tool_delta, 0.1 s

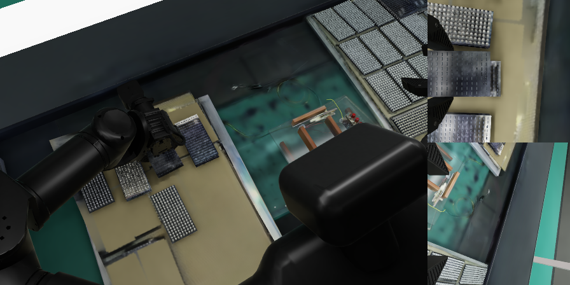R 441 738 547, -65 60 47, 60 2 80, 108. L -138 905 409, -8 99 12, 87 1 49, 68. Camera 1000, 0 90 43, 100 0 0

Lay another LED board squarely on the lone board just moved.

L446486483499501502488
